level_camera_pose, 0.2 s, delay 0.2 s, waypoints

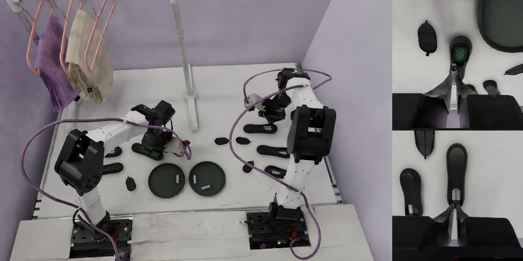R 289 892 562, -32 95 2, -1 -2 100, 4. L -184 903 456, 2 100 6, -29 6 -96, 9. Camera 967, -1 86 50, 100 1 0
R572723391468595502499498600004 L454726364502600506471506404009

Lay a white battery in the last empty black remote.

R572724390468595502499498600003 L455726363503600499460500408000
